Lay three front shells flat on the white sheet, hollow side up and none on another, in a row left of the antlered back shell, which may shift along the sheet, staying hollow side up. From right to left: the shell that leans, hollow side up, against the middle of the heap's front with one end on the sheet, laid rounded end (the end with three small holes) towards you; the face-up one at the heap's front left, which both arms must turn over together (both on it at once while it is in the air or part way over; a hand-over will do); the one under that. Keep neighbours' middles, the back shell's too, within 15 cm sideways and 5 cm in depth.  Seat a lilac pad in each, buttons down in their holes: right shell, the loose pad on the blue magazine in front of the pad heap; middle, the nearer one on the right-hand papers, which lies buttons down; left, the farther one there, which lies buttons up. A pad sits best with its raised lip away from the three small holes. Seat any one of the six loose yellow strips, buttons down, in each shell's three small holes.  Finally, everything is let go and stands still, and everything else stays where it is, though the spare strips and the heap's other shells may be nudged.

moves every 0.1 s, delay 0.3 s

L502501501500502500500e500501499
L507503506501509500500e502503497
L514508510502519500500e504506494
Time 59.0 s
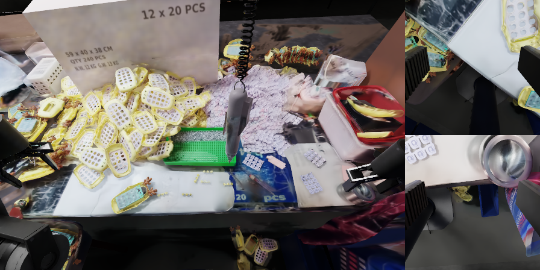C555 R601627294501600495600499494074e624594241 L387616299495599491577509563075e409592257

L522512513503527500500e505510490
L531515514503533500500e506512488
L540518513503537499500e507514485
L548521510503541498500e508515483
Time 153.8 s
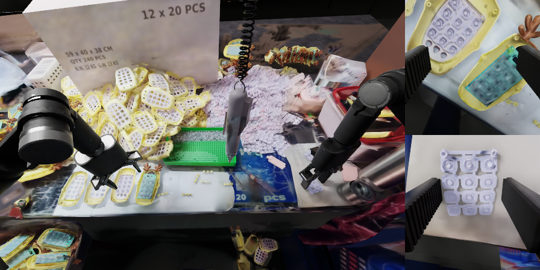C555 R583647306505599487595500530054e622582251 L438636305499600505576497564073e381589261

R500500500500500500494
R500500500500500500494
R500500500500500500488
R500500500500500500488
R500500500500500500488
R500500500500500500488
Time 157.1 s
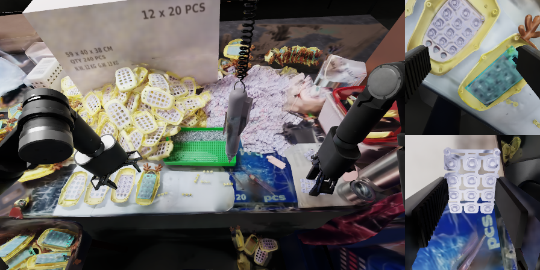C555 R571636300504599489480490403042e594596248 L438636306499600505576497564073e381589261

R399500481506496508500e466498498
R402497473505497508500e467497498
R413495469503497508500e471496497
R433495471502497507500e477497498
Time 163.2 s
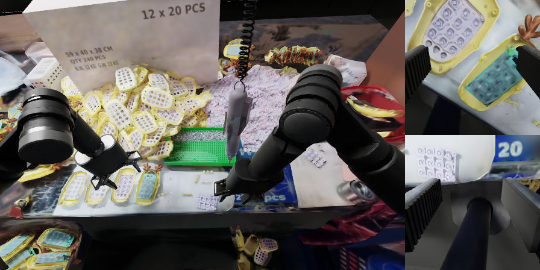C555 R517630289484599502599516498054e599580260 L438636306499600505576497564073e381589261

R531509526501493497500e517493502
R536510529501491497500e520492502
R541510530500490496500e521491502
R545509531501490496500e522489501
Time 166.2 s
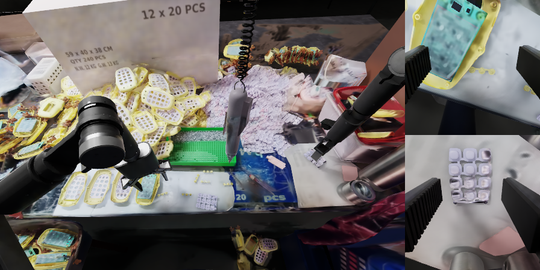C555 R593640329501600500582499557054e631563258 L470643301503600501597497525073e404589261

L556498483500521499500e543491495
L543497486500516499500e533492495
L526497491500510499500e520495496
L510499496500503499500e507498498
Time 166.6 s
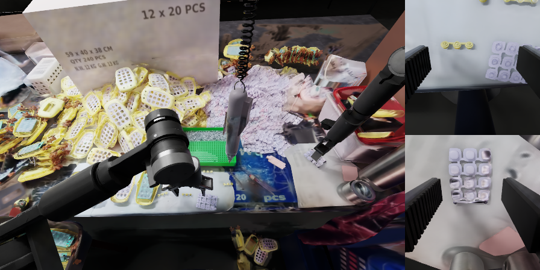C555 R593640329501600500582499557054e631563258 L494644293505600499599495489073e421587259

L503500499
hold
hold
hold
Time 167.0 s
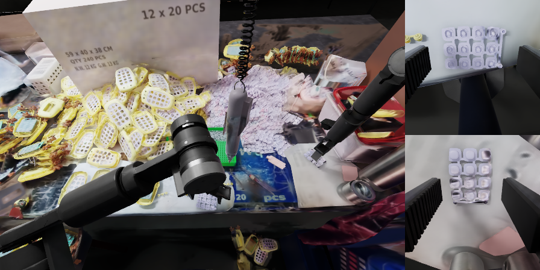C555 R593640329501600500582499557054e631563258 L499643292506600499598494484073e427586258

L500506500e500502499
L499518500e497506496
L499521499e497507495
L498512499e499504497
L499503499
hold
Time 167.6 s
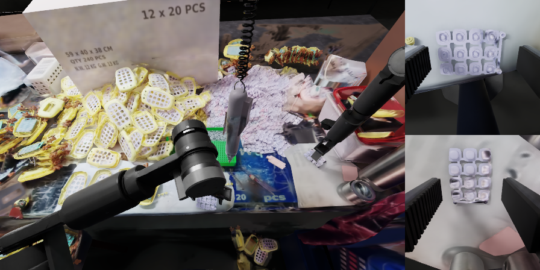C555 R593640329501600500582499557054e631563258 L500648292506600499598493484073e426587257

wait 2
L500500500500499500495
L500500500500499500495
L500500500500500500495
L500500500500500500494
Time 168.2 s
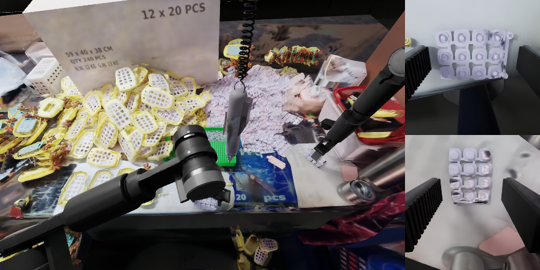C555 R593640329501600500582499557054e631563258 L499649292506600499599494484071e426588257

L500500500500500500494
L500500500500500500494
L500500500500500500494
L500500500500500500494
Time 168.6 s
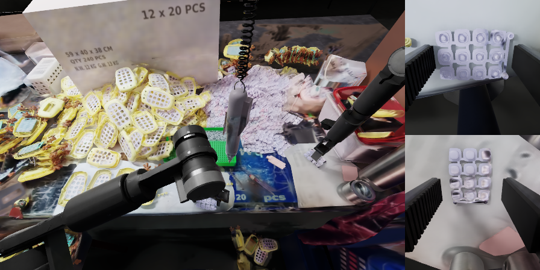C555 R593640329501600500582499557054e631563258 L499649292506600499599494484063e426588257

L500500500500500500494
L500500500500500500494
L500500500500500500495
L500500500500500500495
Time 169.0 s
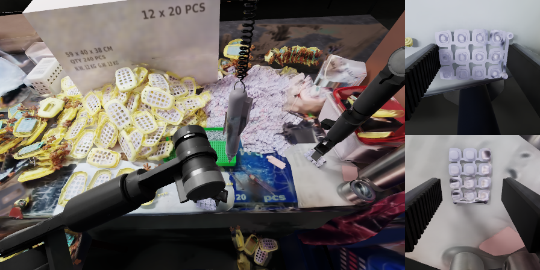C555 R593640329501600500582499557054e631563258 L499649292506600499599494484059e426588257

L500493500500500500507
L500486500
L482475503
L464465504
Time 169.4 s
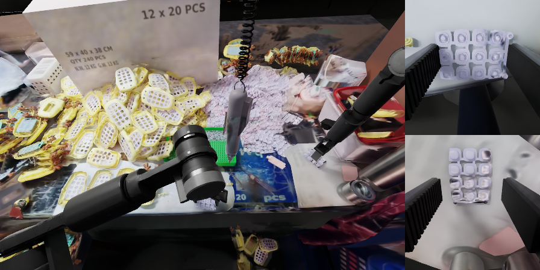C555 R593640329501600500582499557054e631563258 L499649291506600499599494484059e425588257

L457464506
L457464507e468491516
L457464507e467488517
L455463508
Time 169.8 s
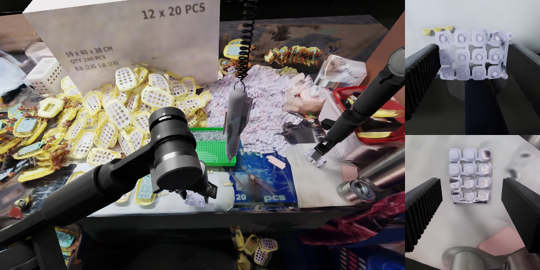C555 R593640329501600500582499557054e631563258 L487636292506600498598494484059e419587260

L475479505502523500500
L494495504504547500500
L497499503504551500500
L497499502503551500500
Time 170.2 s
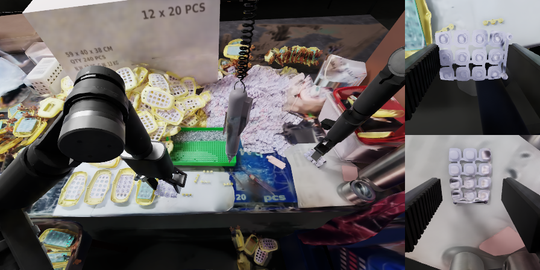C555 R593640329501600500582499557054e631563258 L472623294507600498594493468059e407582266

L496499502504551500500
L497499503504550500500
L497500503502527501500e499497502
L497500502501503501500e504505497
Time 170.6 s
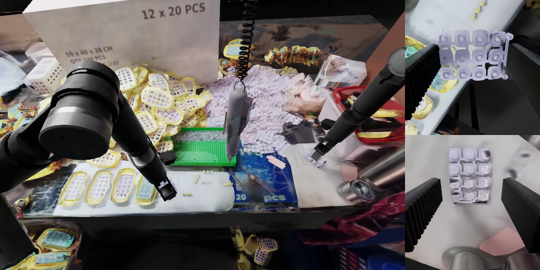C555 R593640329501600500582499557054e631563258 L472623294507600498530496405059e400576271

L502500498
hold
hold
hold
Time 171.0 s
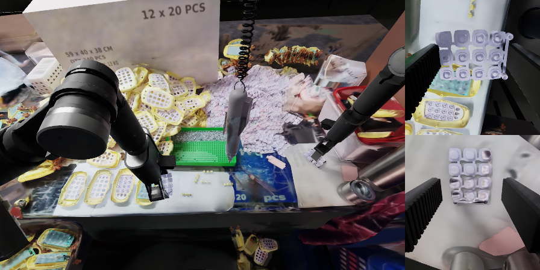C555 R593640329501600500582499557054e631563258 L471622295506600499517498401059e398574272

L494503502e496503499
L479510506499502500500e484510494
L457519510498505500500e469519488
L438527512497505500500e457525481
L423532511497505501500e449527474
L414532507498505502500e446525470
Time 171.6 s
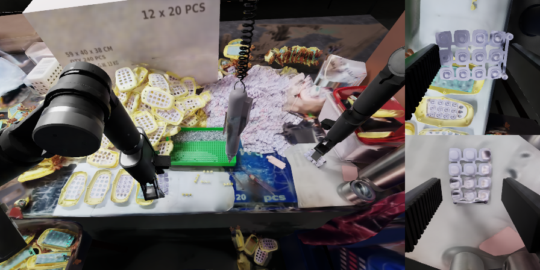C555 R593640329501600500582499557054e631563258 L463626298506600498511497401059e392578269

L413529501498504503500e448521468
L418525498499504504500e454516469
L434518496499504503500e465511474
L459510496e478506484
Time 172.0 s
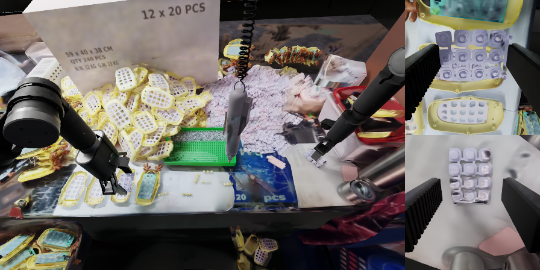C555 R593640329501600500582499557054e631563258 L429638302503600495501495400059e373587260

L484504498e491502494
L496501499
hold
hold
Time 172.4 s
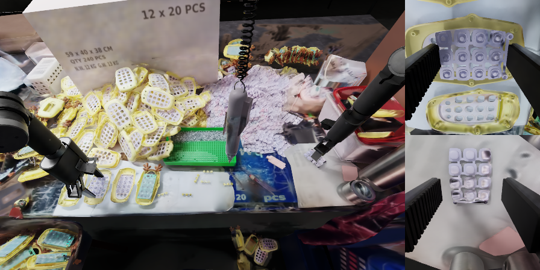C555 R593640329501600500582499557054e631563258 L411643302501600494498494400059e362591252

hold
L500505501e500501499
L500513502e499504496
L500515501499500499500e499504495
L499508500e499502497
L499502500
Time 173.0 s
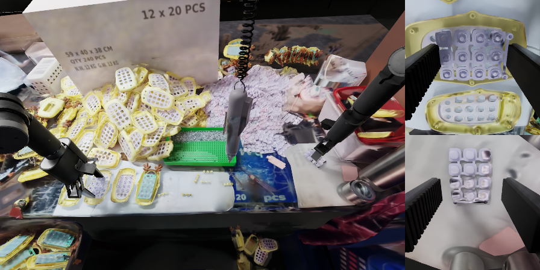C555 R593640329501600500582499557054e631563258 L411645302501600494498494400059e361591252

hold
hold
hold
L500501500
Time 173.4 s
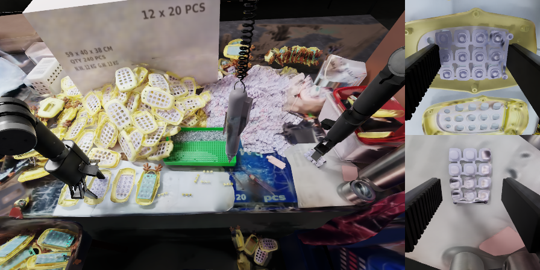C555 R593640329501600500582499557054e631563258 L411648302501600493498493400059e361592251

L501502499
L501502499500501499500
hold
L499502500
L500503500
L500503500
hold
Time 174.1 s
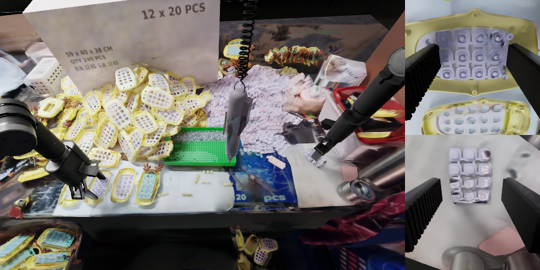C555 R593640329501600500582499557054e631563258 L411648302502600493497493400059e361592250

L500500500
hold
L500499500
L500499499
L500498499
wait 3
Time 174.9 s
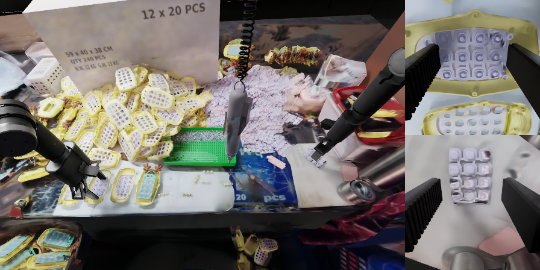C555 R593640329501600500582499557054e631563258 L411648302502600493497493400059e361592250

L500500500500500500516
L500500501500500500516
L500500501500500500512
hold
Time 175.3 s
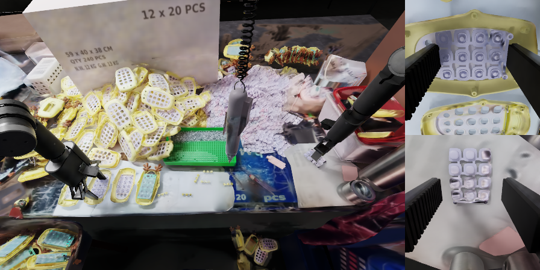C555 R593640329501600500582499557054e631563258 L411648302502600493497493400062e361592250

hold
hold
hold
L500493500
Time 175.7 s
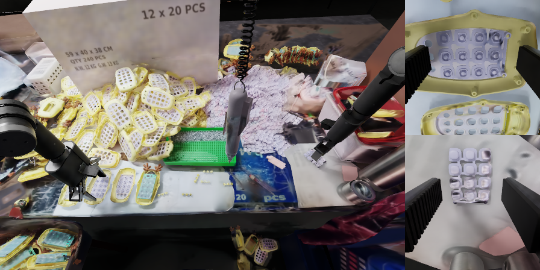C555 R593640329501600500582499557054e631563258 L411648302502600493497493400073e361592251

L500486500
L513475487
L525466474
L519479484
L507494498
hold
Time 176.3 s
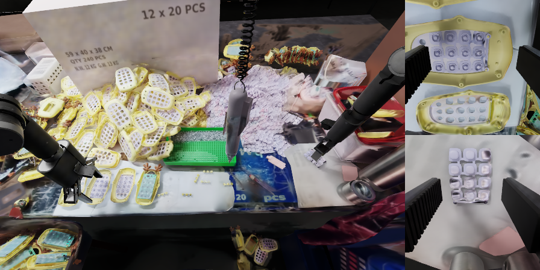C555 R593640329501600500582499557054e631563258 L416638295502600492497492400073e363592252

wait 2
R501508498e501504497
R503523493e504511492
R504527491e505513491
R503515493e503507495
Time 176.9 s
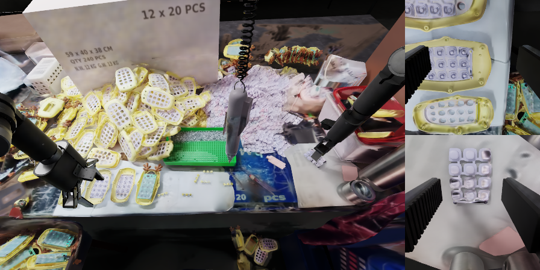C555 R593640329500600501583499556054e631564257 L417637295502600492497492400073e365592253

R501503498
hold
hold
hold
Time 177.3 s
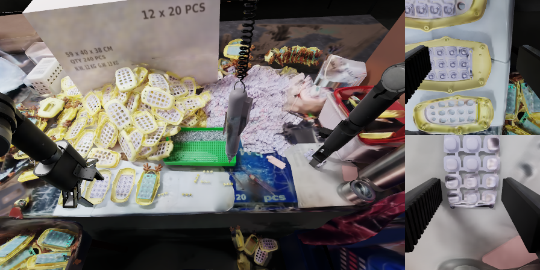C555 R594647326500600500582499557054e632567255 L417637295502600492497492400073e365592253

R500501499
R500502500
R500503500
R499503500
R499503500
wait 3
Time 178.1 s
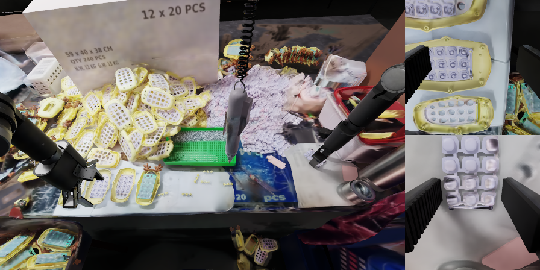C555 R594648327500600501582499557054e632567255 L417637295502600492497492400073e365592253

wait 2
R500500500500500500491
R500500500500500500491
R500500500500500500481
R500500500500500500481
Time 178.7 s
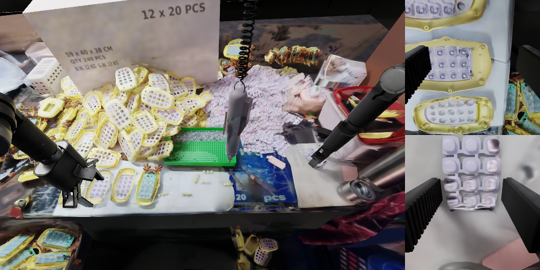C555 R594648326500600501582500557049e632568255 L417637295502600492497492400073e365592253

R500500500500500500481
R501500500500501500481
R501500500500501500491
R501501500500500500491
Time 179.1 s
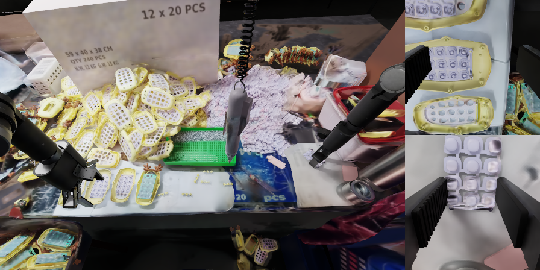C555 R593648326500600500582500557042e632568255 L417637295502600492497492400073e365592253

R501491500500500500491
R501480500
R490471486
R478464472
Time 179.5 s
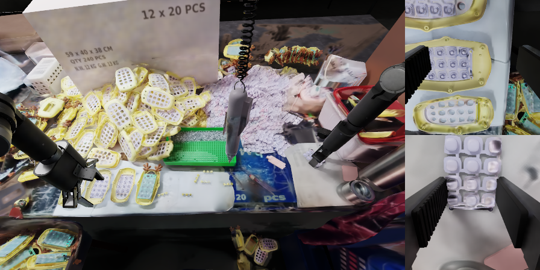C555 R594647326500600500582500557042e632567255 L417637295502600492497492400073e365592253

R486479483
R498495498
hold
hold
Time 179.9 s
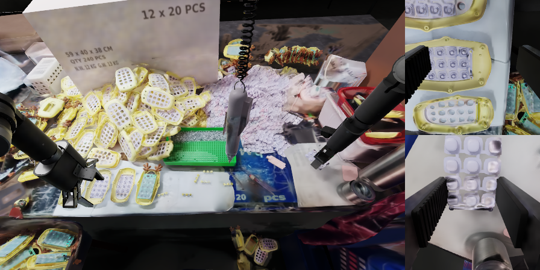C555 R587636319500600500582500557042e634565255 L417637295502600492497492400073e365592253

hold
R488503496499500503490e497505499
R453510484495498513490e487519498
R409513467491497525490e474537493
R376507450486498535490e462553486
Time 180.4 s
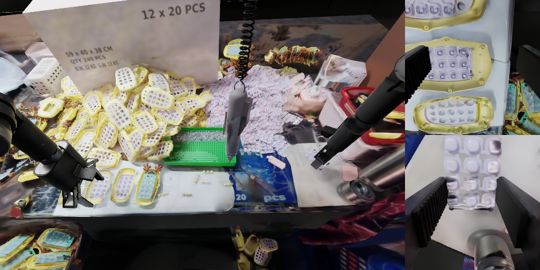C555 R583637318495600499582505557042e631570254 L417637295502600492497492400073e365592253

R360491440482500543490e452563476
R361468439480503549490e445568464
R380445447477508553490e442567451
R412431464476512553490e441561442
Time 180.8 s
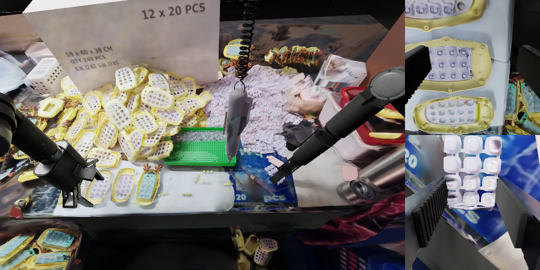C555 R530634299442579480563558552042e616589246 L417637295502600492497492400073e365592253

R449430485477516549490e443550437
R482440502478519543490e448538437
R505456511481518535490e457527444
R516474512485515526490e468516456
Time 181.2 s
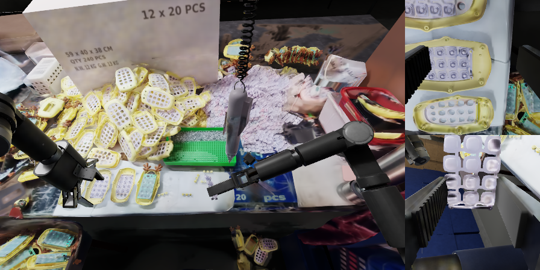C555 R498604289402509483506598520042e594610227 L417637295502600492497492400073e365592253

R513489507490510515490e480509472
R505498502496504505490e492503488
hold
hold
